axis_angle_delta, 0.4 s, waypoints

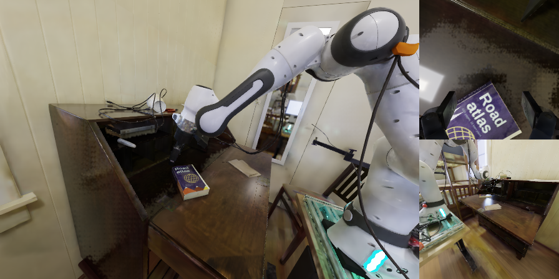R 710 31 74, 28 2 -96, 35 -93 8, 85. Camera 391 488 385, 32 -89 -32, -91 -38 17

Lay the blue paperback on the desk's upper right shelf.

position: 0.9 -0.2 -1.0; rotation: -0.50 0.41 0.77 7.4; gripper: 8.4
